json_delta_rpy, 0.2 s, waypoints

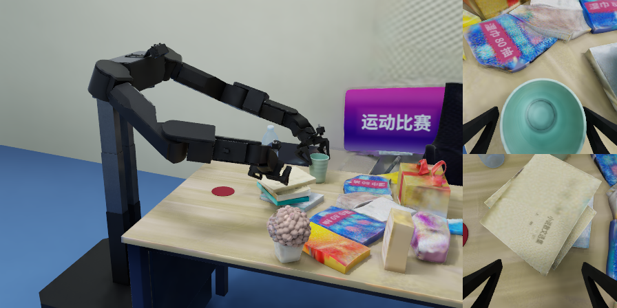R 568 -78 123, 11 60 -79, 98 -18 0, 99. L 672 253 94, 59 -41 -69, -57 -83 0, 100. Camera 977 -1674 820, -31 88 -34, 94 34 0

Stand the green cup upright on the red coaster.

{"right": {"position": {"x": 0.1, "y": -0.1, "z": -0.1}, "grip": 1.00}, "left": {"position": {"x": 2.3, "y": -4.5, "z": -6.8}, "rotation": {"roll": 0.7, "pitch": 0.8, "yaw": -0.5}, "grip": 0.95}}
